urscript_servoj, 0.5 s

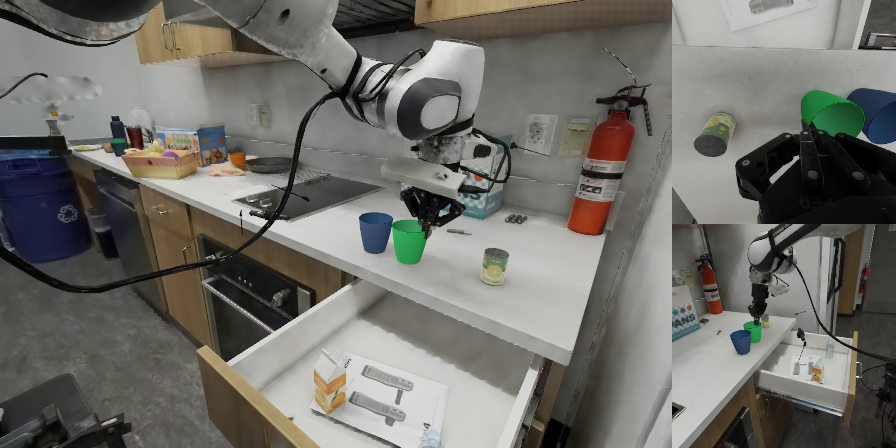R joints -10 40 -1 -78 13 127 -19, 761 -119 273, 18 13 -98, -2 99 13, 3. Camera 162 -385 537, 71 61 -37, 65 -76 0
servoj([-0.1810, 0.6934, -0.0246, -1.3690, 0.2246, 2.2091, -0.3288])
rq_move(247)

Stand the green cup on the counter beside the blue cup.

servoj([-0.1790, 0.6934, -0.0265, -1.3689, 0.2246, 2.2028, -0.3288])
rq_move(132)
